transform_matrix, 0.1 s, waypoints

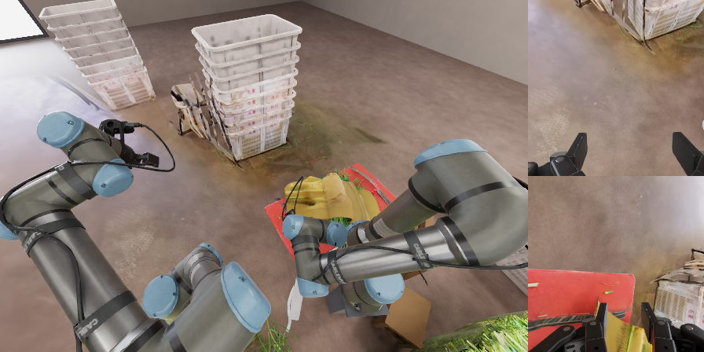R 276 -91 525, 53 40 -75, 62 43 66, 40. L 375 427 842, 48 2 -88, 2 -100 -2, 88. Camera -117 12 1357, 63 -1 -78, -5 -100 -3
right matrix: -0.585 0.618 0.526 0.276 0.811 0.431 0.396 -0.091 0.018 0.658 -0.753 0.525; gripper: 0.040
left matrix: 0.877 0.016 0.480 0.375 0.006 -1.000 0.022 0.427 0.480 -0.017 -0.877 0.842; gripper: 0.088

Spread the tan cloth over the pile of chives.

right matrix: -0.584 0.618 0.526 0.275 0.812 0.428 0.397 -0.089 0.021 0.659 -0.752 0.533
